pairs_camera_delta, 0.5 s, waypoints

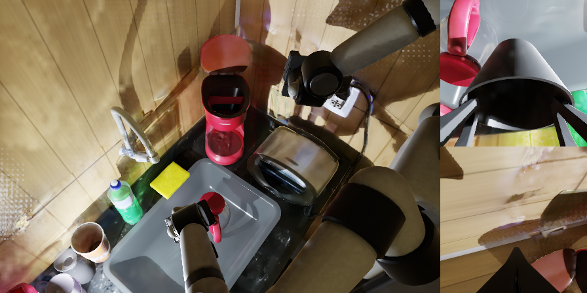R 184 -210 795, 7 -67 74, -10 74 67, 0. L -86 206 907, -17 24 95, -88 41 -26, 70. Camera 1064, 0 -55 -83

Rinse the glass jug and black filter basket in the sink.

R: position x=+0 y=+0 z=+0 rotation rx=+0.0 ry=+0.0 rz=-0.1 | L: position x=+50 y=-102 z=-52 rotation rx=-0.3 ry=-0.8 rz=+0.4 grip=+15
